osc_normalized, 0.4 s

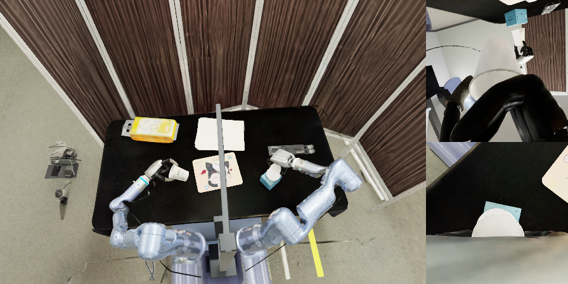R 358 -315 164, -25 23 -94, 69 72 -1, 55, tips -19 88 126, -34 132 142, -31 78 86, -48 80 77, -59 83 58. L 374 211 175, -26 -96 -14, 94 -28 19, 66, tips 10 87 126, 27 145 142, 27 83 82, 38 88 64, 54 84 56. Camera -151 17 1374, 50 -1 -87, -7 -100 -2

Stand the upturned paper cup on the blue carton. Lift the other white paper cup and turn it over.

[0.000, 0.003, 0.001, 0.001, 0.001, -0.001, -0.05, 0.000, 0.000, 0.000, 0.000, 0.000, 0.000, 0.000, 0.000, 0.000, 0.000, 0.000, 0.000, 0.000, 0.000, 0.000, 0.104, 0.010, 0.119, -0.409, 0.147, 0.124, -0.24, 0.000, 0.000, 0.000, 0.000, 0.000, 0.000, 0.000, 0.000, 0.000, 0.000, 0.000, 0.000, 0.000, 0.000, 0.000]
